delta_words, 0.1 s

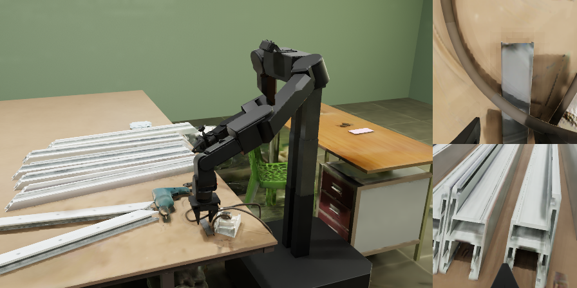R -118 808 2105, -75 34 -56, -60 0 80, 0. L -44 786 1357, -3 100 9, 95 0 30, 41. Camera 820, 0 34 94, 100 0 0

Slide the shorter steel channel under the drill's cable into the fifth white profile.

R left 2 up 1 near 2 tipaway 0 L right 2 down 1 near 1 tipaway 0 open 1
